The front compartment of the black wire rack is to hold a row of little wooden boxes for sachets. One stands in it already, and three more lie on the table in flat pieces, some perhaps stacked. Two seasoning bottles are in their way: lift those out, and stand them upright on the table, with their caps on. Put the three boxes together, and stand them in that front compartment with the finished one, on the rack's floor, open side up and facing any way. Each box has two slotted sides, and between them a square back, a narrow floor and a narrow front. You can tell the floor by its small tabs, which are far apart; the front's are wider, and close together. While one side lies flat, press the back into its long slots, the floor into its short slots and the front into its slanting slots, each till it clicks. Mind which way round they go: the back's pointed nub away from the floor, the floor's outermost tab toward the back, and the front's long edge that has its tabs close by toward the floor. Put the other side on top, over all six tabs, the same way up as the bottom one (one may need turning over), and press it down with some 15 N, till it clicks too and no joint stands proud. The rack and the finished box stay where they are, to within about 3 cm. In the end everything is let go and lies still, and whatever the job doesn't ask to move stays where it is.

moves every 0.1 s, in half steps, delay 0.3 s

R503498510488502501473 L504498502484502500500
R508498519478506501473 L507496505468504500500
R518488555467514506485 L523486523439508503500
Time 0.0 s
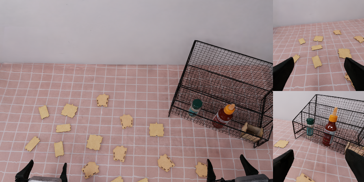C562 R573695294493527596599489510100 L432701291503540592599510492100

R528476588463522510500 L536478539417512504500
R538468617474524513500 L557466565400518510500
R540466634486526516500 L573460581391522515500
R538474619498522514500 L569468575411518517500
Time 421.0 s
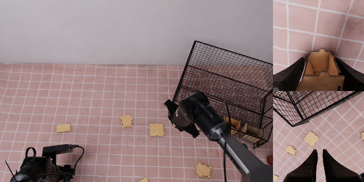C562 R537697324493599514564515425011 L433731284499600501599501512074

hold
hold
L500498500
L500494500
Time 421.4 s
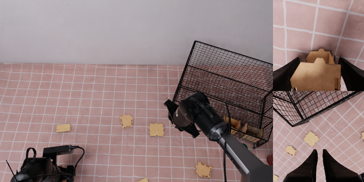C562 R537697324493599514564515425011 L433732283500600500599500512076

L500476500
L500458500
L498440500
L496432500
L494432497
L492434497500498504500
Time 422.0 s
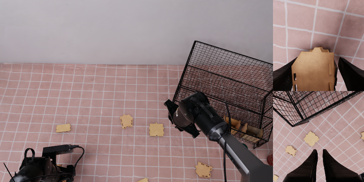C562 R537697324493599514564515425011 L434728283501600500599499512076

L495446487
L501456478
L501470474498500504500
L503478478
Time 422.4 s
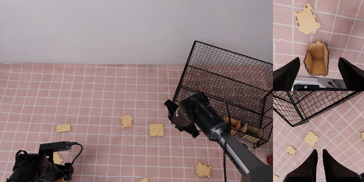C562 R537697324493599514564515425011 L434720283501600500599499512076

L499484488
L497486496
L494488499
L494490501
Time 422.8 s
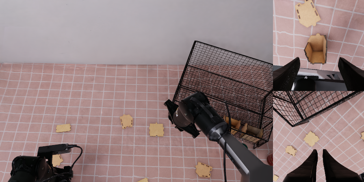C562 R537697324493599514564515425011 L435716279501600498599499512076

L494490503
L494490503
L494492501
L496496502
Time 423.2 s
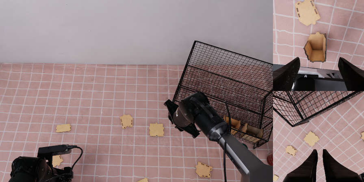C562 R537697324493599514564515425011 L435715279501600498599500512076

hold
hold
hold
hold
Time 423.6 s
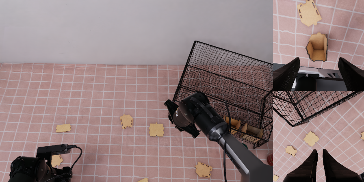C562 R537697324493599514564515425011 L435715279499600499599501512076

R507510491500482496540
R516518482501462492540
R533538460500426486540
R546552449500398482525
R551560444500382482513
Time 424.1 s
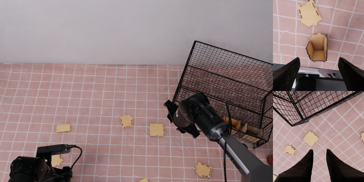C562 R538698322494599512570513430044 L435714279499600499599501512076

R551560444500380484500
R549558444500382486500
R547558443499382488500
R547558443499382488500
